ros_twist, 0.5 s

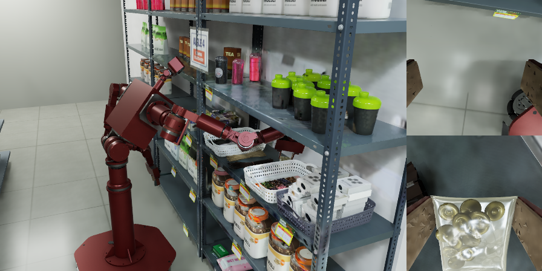R 756 -534 52, 17 39 -91, 78 -61 -11, 57. L 383 405 -417, 23 0 -97, 1 -100 0, 74. Base. Head -30 56. Camera -484 -1848 814, 46 82 -34, 87 -49 0

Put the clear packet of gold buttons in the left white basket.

right_twist: {linear: {x: -0.030, y: 0.067, z: 0.114}, angular: {x: 0.66, y: -0.28, z: 0.09}}
right_gripper: {position: 0.045}
left_twist: {linear: {x: 0.000, y: 0.000, z: 0.000}, angular: {x: 0.00, y: 0.00, z: 0.00}}
left_gripper: {position: 0.074}
cmd_vel: {linear: {x: 0.000, y: 0.000}, angular: {z: -0.002}}
head: {pan: 0.00, tilt: 0.00}
